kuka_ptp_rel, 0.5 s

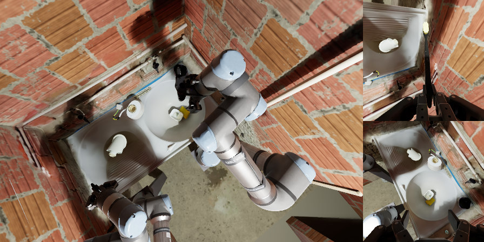R joints -82 -60 -88 -107 102 308, 297 -303 559, 21 25 -94, 88 -48 7, 81. L joints -113 -41 -117 -86 134 168, 219 235 505, 55 52 -65, -17 84 52, 14. Camera 134 -164 1201, 15 -10 -98, -59 -81 -1

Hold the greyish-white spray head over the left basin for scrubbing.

R: PTP_REL {A1 -0.42, A2 -0.08, A3 -0.08, A4 0.19, A5 0.46, A6 -0.36}
R: GRIP(81.0)
L: GRIP(0.2)
